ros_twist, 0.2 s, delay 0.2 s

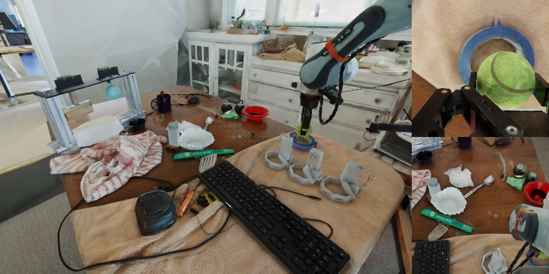R 451 -364 83, -2 -1 -100, -20 98 -1, 62. Camera 372 515 522, 47 -72 -51, -84 -54 -2

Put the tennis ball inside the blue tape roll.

twist: {linear: {x: -0.003, y: -0.002, z: 0.000}, angular: {x: 0.01, y: 0.01, z: 0.01}}
gripper: {position: 0.022}
